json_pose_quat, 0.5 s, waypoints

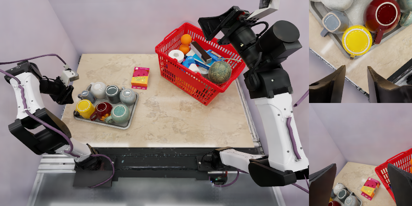R 346 -169 559, 88 44 20, 48 -80 -36, 87. L 275 424 200, 34 -36 -87, -72 -69 0, 37. Camera -108 11 855, 48 0 -88, 0 -100 0
{"right": {"position": [0.346, -0.169, 0.559], "rotation": [0.316, -0.634, -0.026, -0.705], "gripper": 0.087}, "left": {"position": [0.275, 0.424, 0.200], "rotation": [0.099, 0.888, -0.381, 0.236], "gripper": 0.037}}

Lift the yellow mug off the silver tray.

{"left": {"position": [0.275, 0.448, 0.151], "rotation": [0.126, 0.841, -0.485, 0.206], "gripper": 0.036}}
